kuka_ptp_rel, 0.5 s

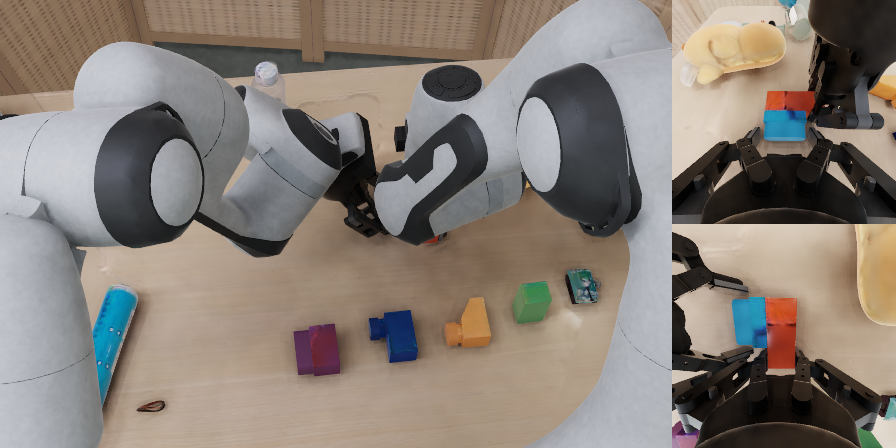R joints -4 23 10 -137 -12 160 -26, 489 -180 22, 1 0 -100, -3 -100 0, 34. L joints -4 44 -27 -110 -54 157 74, 542 -127 22, -2 -64 -76, -100 2 0, 74. Camera -152 37 1078, 53 -7 -84, -13 -99 0

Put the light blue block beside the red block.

R: PTP_REL {A1 -0.16, A2 0.02, A3 0.04, A4 0.09, A5 0.00, A6 -0.15, A7 0.09}
R: GRIP(0.4)
L: PTP_REL {A1 0.22, A2 -0.10, A3 0.03, A4 -0.12, A5 -0.16, A6 -0.41, A7 -0.03}
L: GRIP(14.3)
